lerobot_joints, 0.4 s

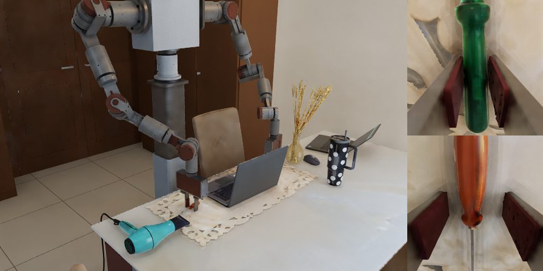R joints 126 -89 -146 -37 34 64 -62, 361 -181 16, -1 0 -100, 100 8 -1, 44. L joints -93 -63 143 -71 -23 53 -55, 342 459 19, 0 0 -100, 24 -97 1, 18. Torso joints 364. Base. Camera 1424 -1158 882, -67 66 -34, 70 71 0
{"right_j1.pos": 126.4, "right_j2.pos": -89.1, "right_j3.pos": -145.6, "right_j4.pos": -37.3, "right_j5.pos": 33.7, "right_j6.pos": 64.2, "right_j7.pos": -61.9, "right_grip.pos": 52, "left_j1.pos": -92.6, "left_j2.pos": -62.9, "left_j3.pos": 142.6, "left_j4.pos": -71.4, "left_j5.pos": -23.0, "left_j6.pos": 52.7, "left_j7.pos": -54.8, "left_grip.pos": 22, "t1.pos": 364.2, "forward.pos": 0.0, "left.pos": 0.0, "turn_left.pos": 0.0}

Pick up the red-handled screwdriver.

{"right_j1.pos": 126.5, "right_j2.pos": -89.3, "right_j3.pos": -145.7, "right_j4.pos": -37.1, "right_j5.pos": 33.8, "right_j6.pos": 64.0, "right_j7.pos": -62.1, "right_grip.pos": 34, "left_j1.pos": -92.6, "left_j2.pos": -63.0, "left_j3.pos": 142.6, "left_j4.pos": -71.2, "left_j5.pos": -23.0, "left_j6.pos": 52.7, "left_j7.pos": -54.8, "left_grip.pos": 42, "t1.pos": 364.2, "forward.pos": 0.0, "left.pos": 0.0, "turn_left.pos": -0.2}
